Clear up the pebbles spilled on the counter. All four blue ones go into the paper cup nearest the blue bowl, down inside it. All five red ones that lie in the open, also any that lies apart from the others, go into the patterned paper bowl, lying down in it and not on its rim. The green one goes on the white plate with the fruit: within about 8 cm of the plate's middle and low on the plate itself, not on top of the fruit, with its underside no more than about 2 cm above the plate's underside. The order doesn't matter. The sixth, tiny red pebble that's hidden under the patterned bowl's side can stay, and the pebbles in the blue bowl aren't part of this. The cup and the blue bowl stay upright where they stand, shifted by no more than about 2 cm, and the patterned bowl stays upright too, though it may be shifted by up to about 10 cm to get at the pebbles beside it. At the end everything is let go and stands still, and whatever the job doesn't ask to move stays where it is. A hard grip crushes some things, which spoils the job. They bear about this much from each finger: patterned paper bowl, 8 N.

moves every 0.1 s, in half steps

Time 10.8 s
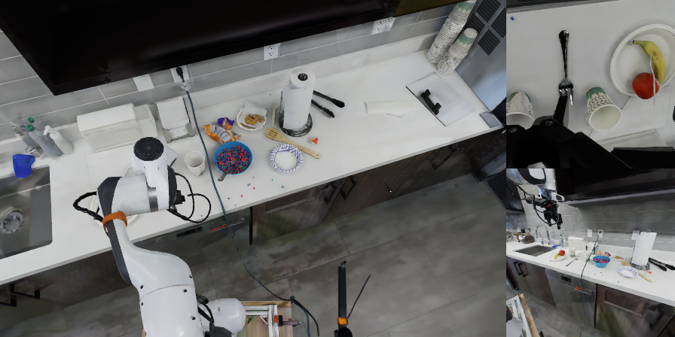C562 R419750361476596512405479478089e470693238

R516512509498500499460
R533522517498502499460
R555536528498504496460
R574546539498504493460
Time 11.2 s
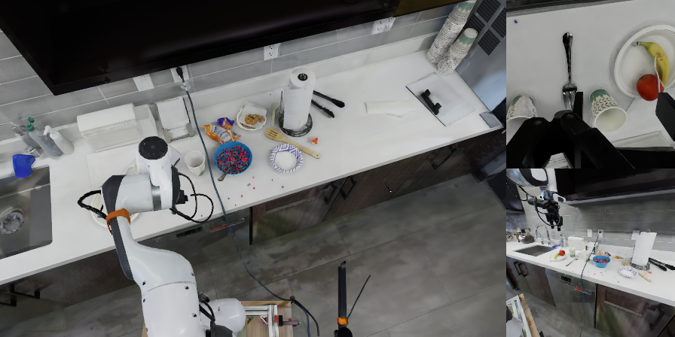C562 R421752362476596511405478479065e470693238

R585550546498504490460
R588550548498504490463
R588550548498506490473
R589548550498506490483
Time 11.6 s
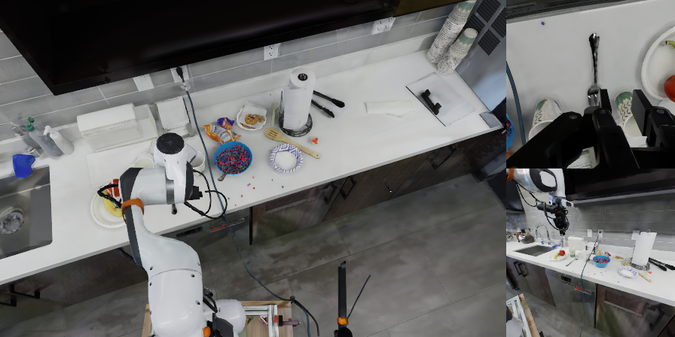C562 R434760368480598509403482484022e469692244

R570536538498504490493
R570536538498502490500
R573536541498502490500
R583538547498504490500
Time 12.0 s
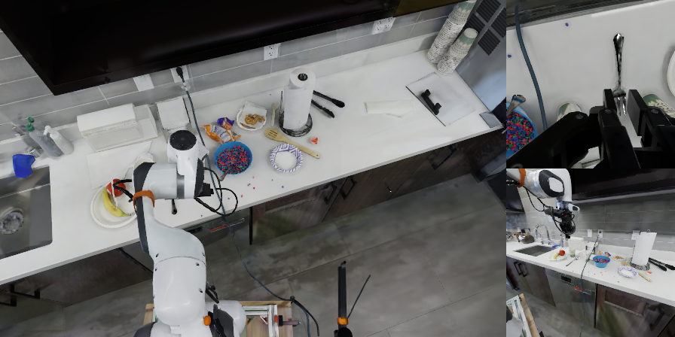C562 R443766373484598507402485487018e468691248

R570530541499504492500
R572530545499504492500
R573532547498502490500
R582536552496504489500
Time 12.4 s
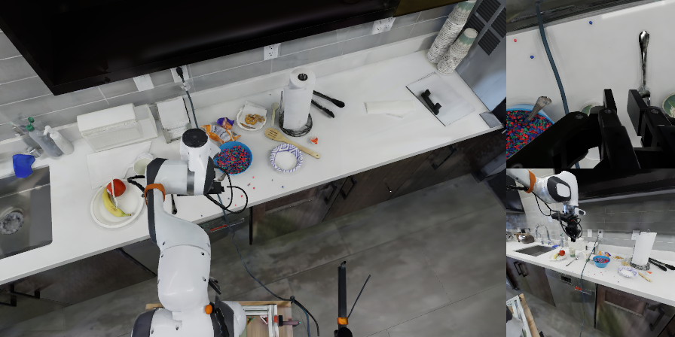C562 R451772376486599506401487490018e468690253

R569528546498502490500
R570532547498502490500
R573536549498502490500
R579540552496504489500
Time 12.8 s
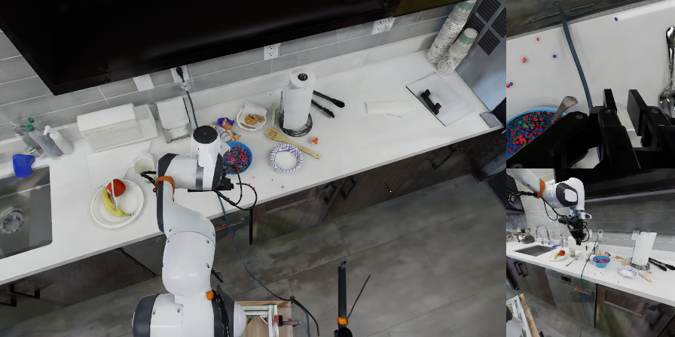C562 R462778382491599504401491493018e467690260

R567532544497502492500
R569536546497502492500
R570542547498502490500
R569540546498502490500
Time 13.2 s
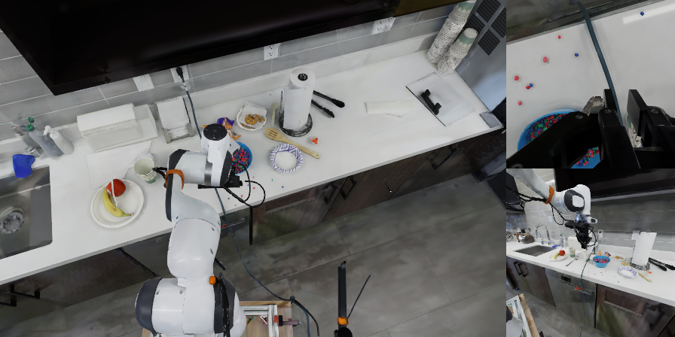C562 R470785386494600502400494496018e468690268

R569544543498502490500
R563542540498502490500
R555536537498502490500
R542524531498500493500
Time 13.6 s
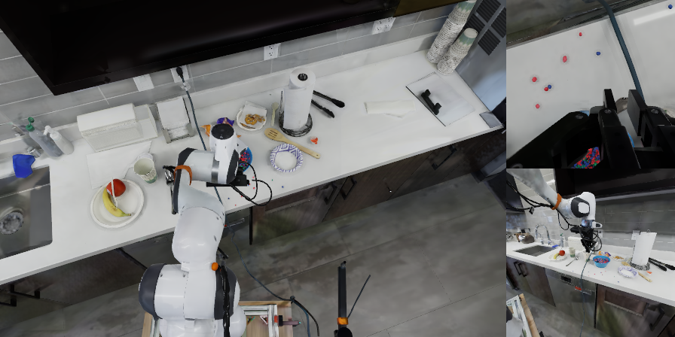C562 R477791389496600501400496498018e468691274

R536518528
R533514526500500494500
R533512523
R533512520
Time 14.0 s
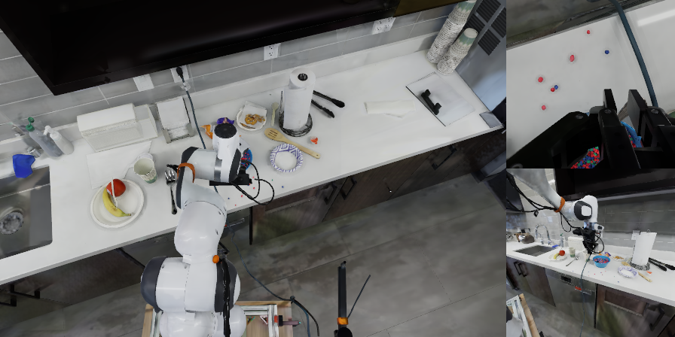C562 R480795392498600500400498499018e468691278

R531510519
R530510520
R528510519
R528510519
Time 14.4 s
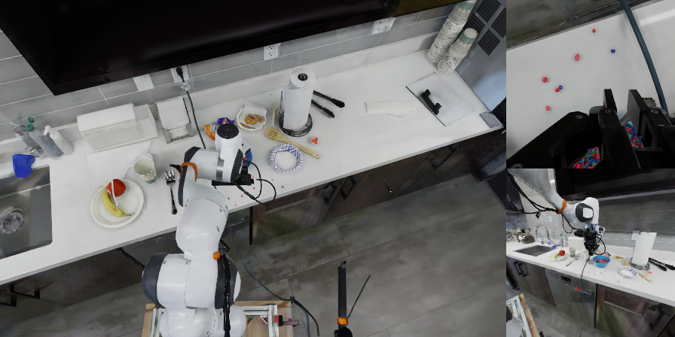C562 R481797392498600500400498499018e468692280

R525506516
R521502515
R520498514
R518494513
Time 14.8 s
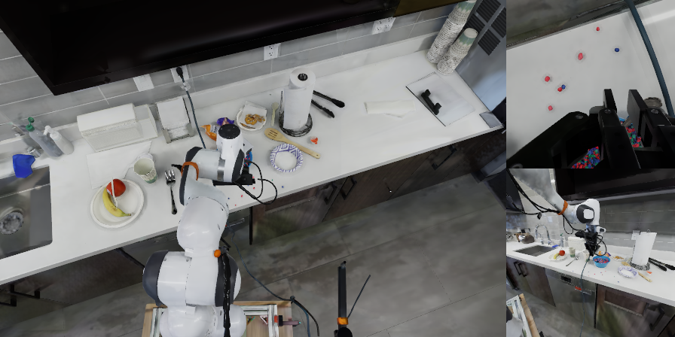C562 R483798393498600500400498499018e468692281

R515494510
R510496506
R505500504
hold
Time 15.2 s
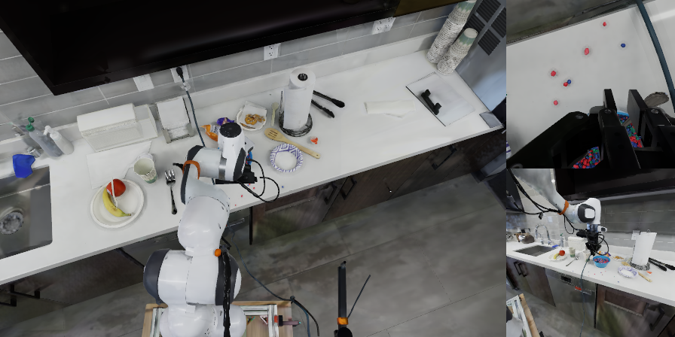C562 R485798395499600500400499498018e468692282

hold
hold
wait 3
R504502495498502499500
R510504495498504499500
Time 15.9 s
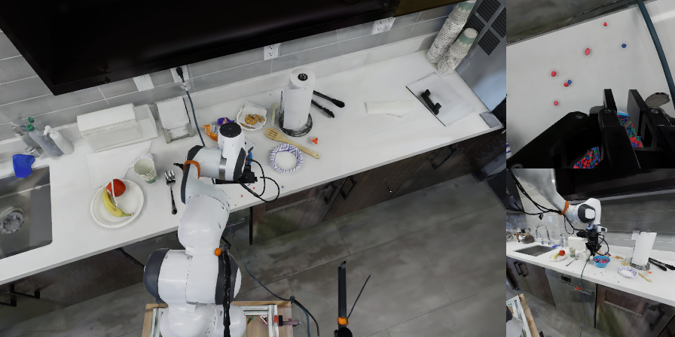C562 R485798395500600500400500498018e469692283

R516534493500508500500
R522562490500510500500
R522566490500510500500
R517582486500512500500
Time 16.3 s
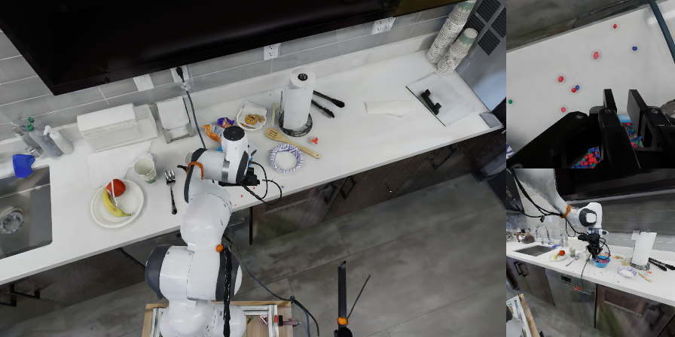C562 R488804395500600500400500500018e469693285

R514588486500512500500
R508566488502510501500
R506568487502512501500
R505562488500512503500
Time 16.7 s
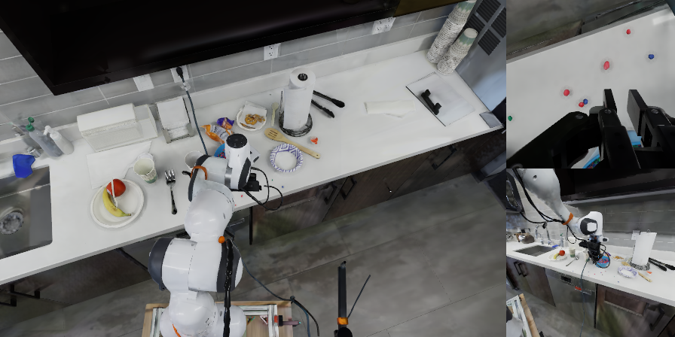C562 R491815394501600499400501502018e469695290

R502550488500512503500
R499548489502512504500
R498544490502512504500
R496542489502512504500
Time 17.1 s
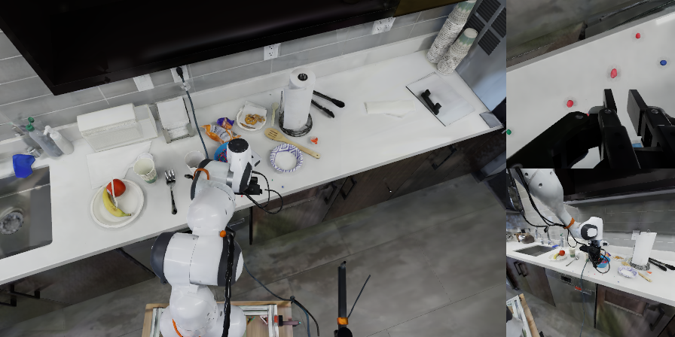C562 R492822394502600499400502504018e470696293

R495538490502512504500
R495532490502510504500
R494528492503510505500
R492524491503510505500
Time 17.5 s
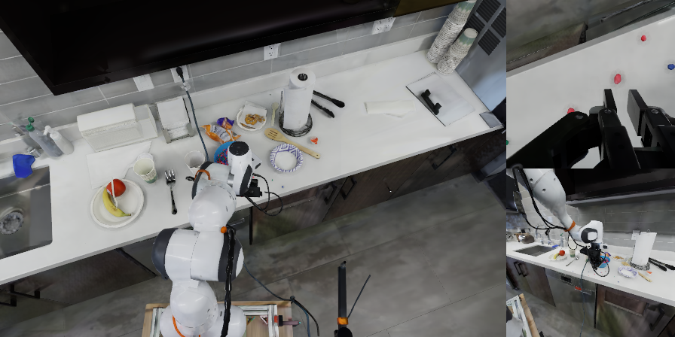C562 R492826394502600499400502506018e470697296

R492524491502510504500
R492524491502510504500
R492520491502510504500
R492514491502508504500
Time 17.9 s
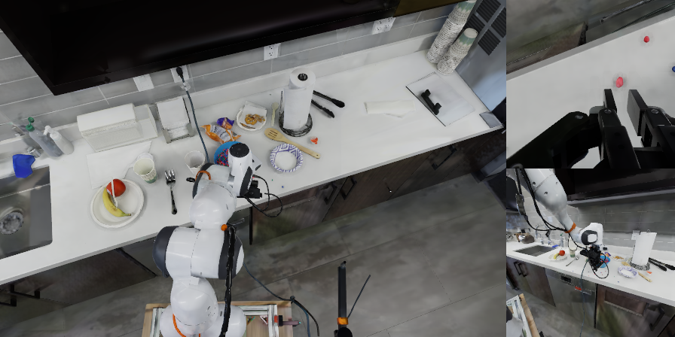C562 R493829393502600499400502506018e470698297

R492508491502508504500
R492504491502508504500
R492502491502508504500
R492502491502508504500
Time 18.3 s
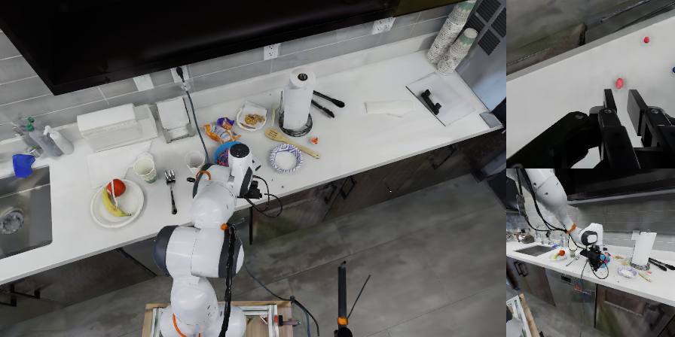C562 R492829393501600499400502507018e470698298

R492502491503506503500
R495500490
R497498492
R497494495
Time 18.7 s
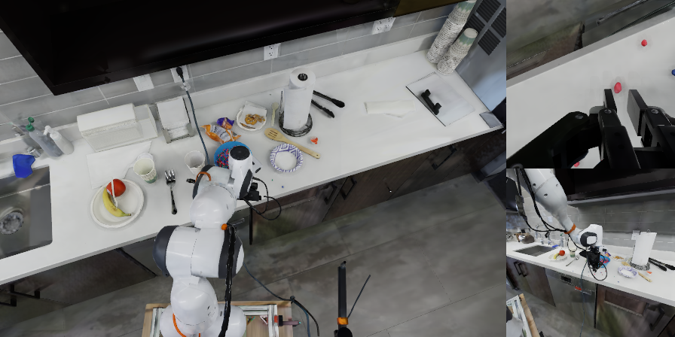C562 R492830393500600500400500510018e470698297

R497492497
R497492497
R498494499
hold
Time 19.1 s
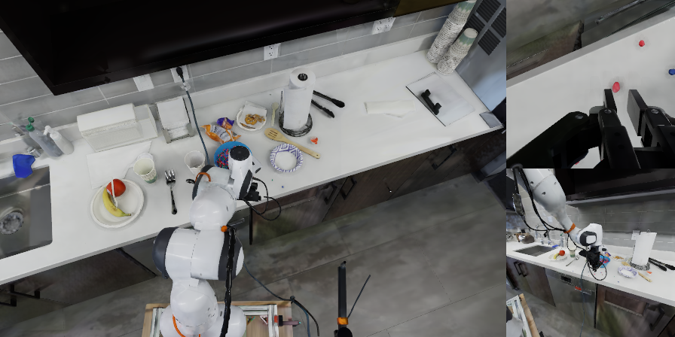C562 R492829392500600500400500510018e470697296

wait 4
R499508504
R498512506
R497518510
R497522510
R497528510
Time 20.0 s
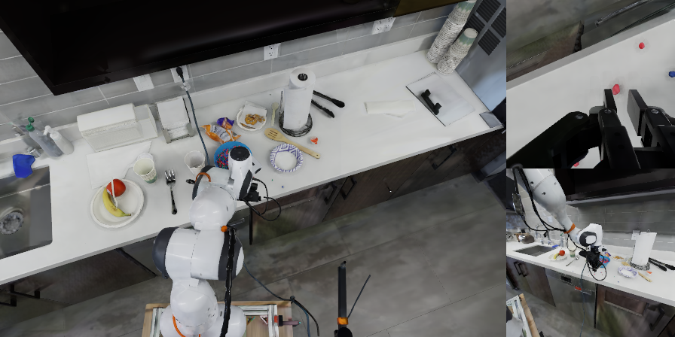C562 R492830392500600500400500510018e470697296

R497528510
R497528513
R495528512
R500500500
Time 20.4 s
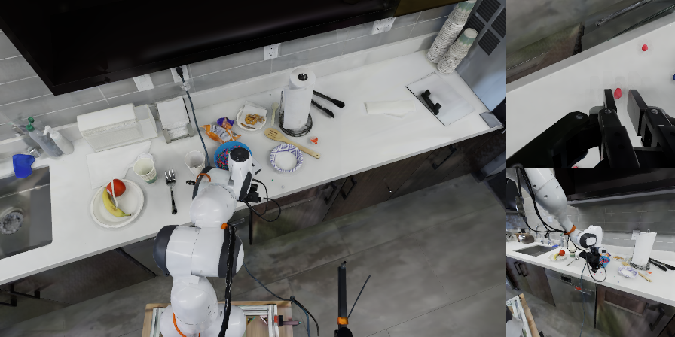C562 R492832392500600500401500510018e470698298

R500500500
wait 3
R500504503
R499508507
R499508507
R498514509
R497518513
R497520513
